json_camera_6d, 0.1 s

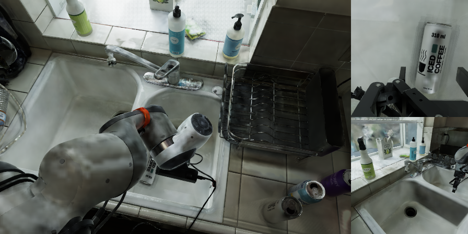R -43 175 921, -33 46 83, -93 -29 -21, 72. Camera 828, 0 -47 -88
{"arm": {"position": [-0.043, 0.175, 0.921], "rotation": [-0.149, 0.840, -0.522, -0.933, -0.294, -0.206], "gripper": 0.072}}

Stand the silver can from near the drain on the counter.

{"arm": {"position": [-0.057, 0.179, 0.947], "rotation": [-0.237, 0.836, -0.495, -0.894, -0.387, -0.226], "gripper": 0.072}}
